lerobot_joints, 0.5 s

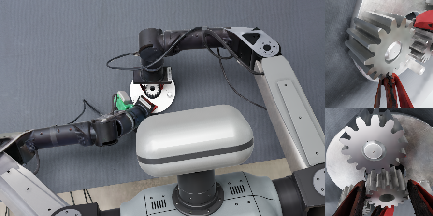R joints 19 178 -96 -8 -87 92, 354 39 36, -26 5 -96, -17 -99 0, 42. L joints 3 140 -47 69 57 -141, 295 44 24, 31 -58 -76, 56 -53 64, 0. Camera 78 59 1314, 16 -3 -99, -18 -98 0
{"right_j1.pos": 19.3, "right_j2.pos": 177.7, "right_j3.pos": -95.7, "right_j4.pos": -7.6, "right_j5.pos": -86.6, "right_j6.pos": 91.9, "right_grip.pos": 44, "left_j1.pos": 3.3, "left_j2.pos": 139.8, "left_j3.pos": -47.3, "left_j4.pos": 69.5, "left_j5.pos": 57.2, "left_j6.pos": -140.8, "left_grip.pos": 0}

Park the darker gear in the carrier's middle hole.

{"right_j1.pos": 19.4, "right_j2.pos": 177.8, "right_j3.pos": -95.6, "right_j4.pos": -7.5, "right_j5.pos": -86.8, "right_j6.pos": 91.8, "right_grip.pos": 0, "left_j1.pos": 4.4, "left_j2.pos": 140.1, "left_j3.pos": -48.6, "left_j4.pos": 68.7, "left_j5.pos": 58.7, "left_j6.pos": -141.1, "left_grip.pos": 0}
